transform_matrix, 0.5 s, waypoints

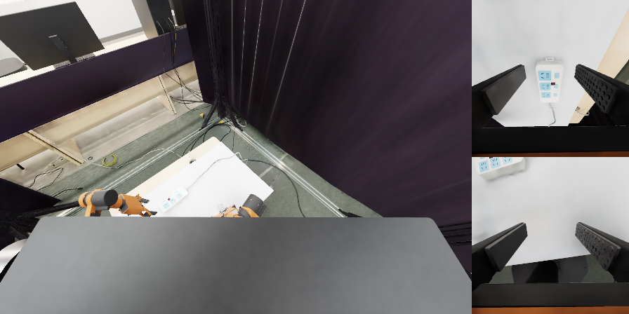R 243 81 122, 28 30 -91, 53 -84 -11, 73. L 280 438 86, 17 -18 -97, 73 68 0, 73. Base. Camera 59 0 935, 53 0 -85, 0 -100 0
right matrix: 0.798 0.532 0.284 0.243 0.454 -0.840 0.298 0.081 0.397 -0.109 -0.911 0.122; gripper: 0.073
left matrix: -0.660 0.731 0.172 0.280 0.708 0.682 -0.182 0.438 -0.251 0.002 -0.968 0.086; gripper: 0.073
base: 0.000 0.000 0.000

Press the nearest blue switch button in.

done
